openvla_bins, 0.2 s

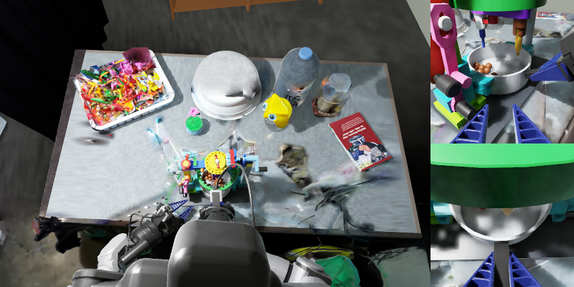R 6 224 1288, -5 -35 94, 100 -6 3, 16. L -100 228 1263, 72 -51 47, 67 69 -29, 29. Camera 1326, 2 -40 -91

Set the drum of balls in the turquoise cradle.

128 128 128 128 128 128 0 128 128 128 128 128 128 74
